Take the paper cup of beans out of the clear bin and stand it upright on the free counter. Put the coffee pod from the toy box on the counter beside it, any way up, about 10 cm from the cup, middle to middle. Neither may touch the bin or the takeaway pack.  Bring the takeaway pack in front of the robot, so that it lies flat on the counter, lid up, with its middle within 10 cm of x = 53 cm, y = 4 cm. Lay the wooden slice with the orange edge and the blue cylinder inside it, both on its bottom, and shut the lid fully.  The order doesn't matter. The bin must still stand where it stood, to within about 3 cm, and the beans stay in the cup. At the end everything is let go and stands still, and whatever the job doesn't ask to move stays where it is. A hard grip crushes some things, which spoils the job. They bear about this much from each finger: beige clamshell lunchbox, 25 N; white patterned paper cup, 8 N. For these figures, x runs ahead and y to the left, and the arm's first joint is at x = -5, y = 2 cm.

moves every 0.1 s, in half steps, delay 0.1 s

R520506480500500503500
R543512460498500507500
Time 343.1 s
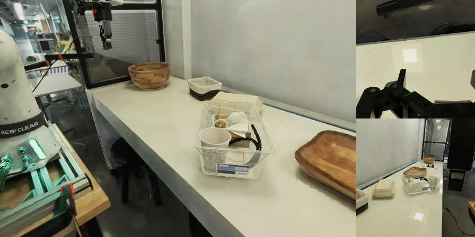C527 R422525469499599485453513587088e370426377

R543512458498500507500
R555518446497498510500
R559520438497498510500
R566522431496496511500
R553518440496496508500
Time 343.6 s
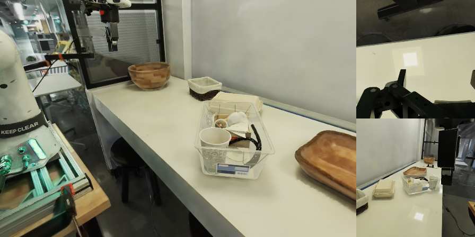C527 R430527463494599484453511588088e372426377

R554518439496496508500
R556518438494496509500
R564520429494496509500
R552516439494496509500
R553516438496496511500
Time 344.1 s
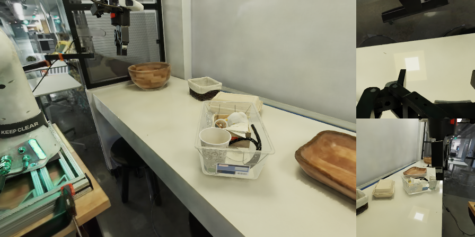C527 R442531453489598483453510588088e375425378

R555516436494496512500
R563516430494496512500
R551510442494496509500
R555510444496496511500
R558510441494496512500
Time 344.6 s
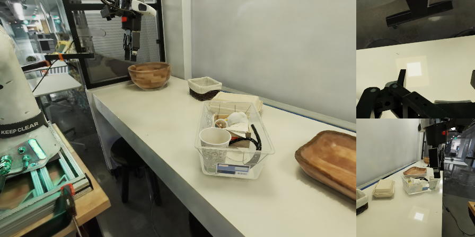C527 R451535442484597482452509588088e380425380

R567512432492496513500
R556510445494496512500
R558512444494496512500
R560512443494496512500
R566512435494496512500
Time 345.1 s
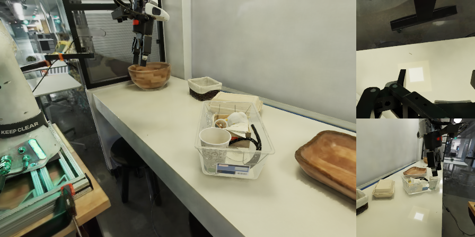C527 R462538432479596480452508587088e386426382

R555508446496496511500
R558510444494496512500
R561510442495496514500
R568512434494496515500
R556510445494496512500
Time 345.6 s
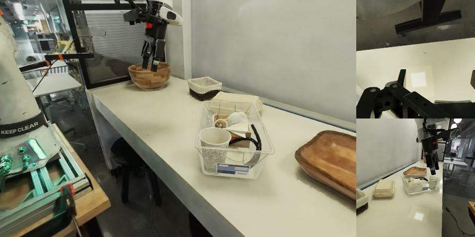C527 R472540423474594478451506587088e394427385

R560512443494496512500
R561512442495496514500
R568512434495496514500
R556508445494496512500
R560510443494496512500
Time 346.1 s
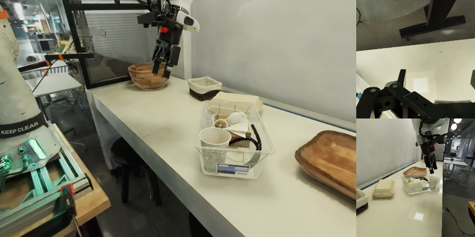C527 R482544412468592477451505587088e404430387

R561512442495496514500
R569512436495496514500
R556510445495496514500
R560512443495496514500
R564512442495496514500
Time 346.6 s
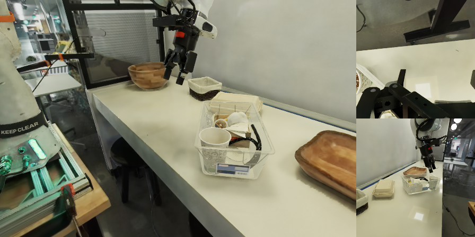C527 R492546403464590475450504587088e413434389

R571512434495496514500
R559510446494498512500
R561512442495498514500
R563512440495496514500
R571514434495496514500
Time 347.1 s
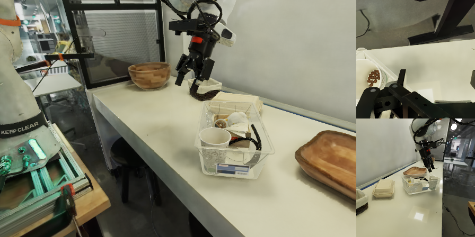C527 R503550393458587474450502587088e425441390

R559510446495496514500
R561516444495498514500
R562522443495496514500
R570528437494496515500
R556522448494496512500
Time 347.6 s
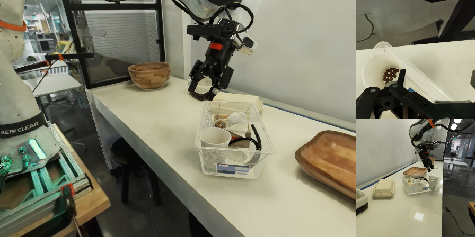C527 R513553383453584472450501586088e436450390

R556530451494498512500
R551534454494498512500
R549532456494496512500
R544530459496496511500
R539526466496496511500
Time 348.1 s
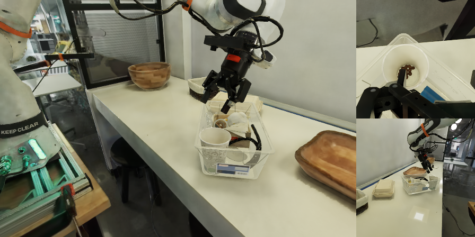C527 R522560375449580470450500586088e446462390

R531520472496498508500
R526514475496498508500
R522510479496498505500
R517508480496496505500
R516508481496496505500
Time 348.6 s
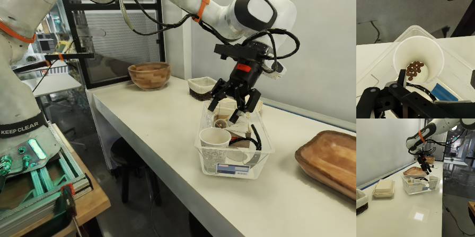C527 R526565372447579469450500586088e451471389

R513508480498498507500
R511508482498498507500
R510504483
R506500485
R504496489
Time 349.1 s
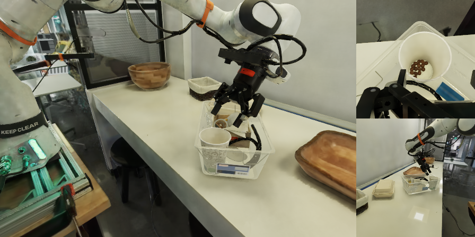C527 R528567370445577468450500586088e454476389

R501492492
R500492490
R498492491
R498494491
R500498493
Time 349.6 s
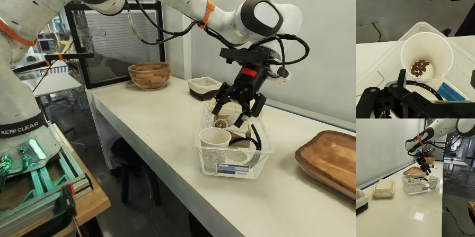C527 R529566370445577467449500586088e454478388

hold
hold
hold
hold
hold
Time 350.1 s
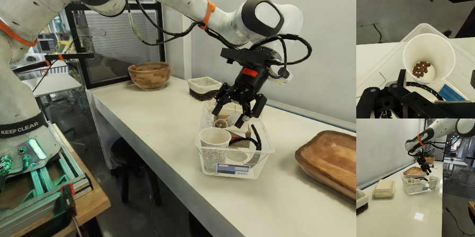C527 R529566369444576467449500586088e455479388

hold
R498514497
R497528490500502503500
R492544483498502504500
R492556479
R489556478497502502500
R490552480
R489544486
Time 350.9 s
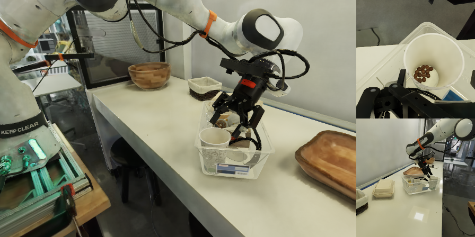C527 R526573366441574467450499586088e456482387

R486540488
R488528491
R487524492
R485520494
R484520495
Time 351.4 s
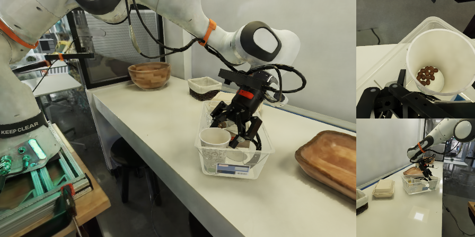C527 R525579364441573466449499586088e456483387

R485514496
R485512496
R485510496
R482510496501502494500
R482510496501502494500
